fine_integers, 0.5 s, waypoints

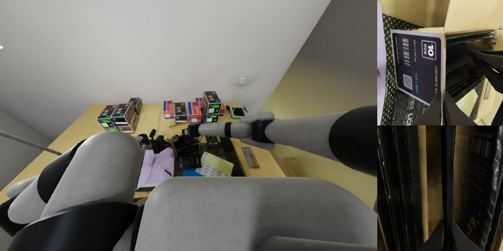R 505 63 89, 21 7 -98, 90 37 22, 5. L 447 184 125, 42 -65 -63, 23 -60 77, 2. Base. Camera 64 58 701, 69 0 -72, 0 -100 0
50481,6258,8917,16772,24878,2681,483,44675,18390,12482,22307,4978,3774,209,0,0,0

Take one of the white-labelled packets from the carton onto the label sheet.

49342,5988,15664,16544,24941,3256,0,44687,18432,12464,22316,4989,3771,83,-3,1,-7
